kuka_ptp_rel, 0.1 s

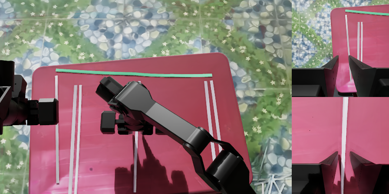R joints 47 139 121 -73 0 50, 313 33 19, -2 -2 -100, -5 -100 2, 24. L joints -1 86 76 -63 0 -1, 323 305 162, 30 1 -95, 1 -100 0, 20. Camera 39 14 957, 38 -1 -93, -3 -100 0

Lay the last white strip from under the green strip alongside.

R: PTP_REL {A1 0.00, A2 0.05, A3 -0.23, A4 0.27, A5 0.00, A6 0.00}
R: GRIP(25.1)
L: GRIP(21.0)
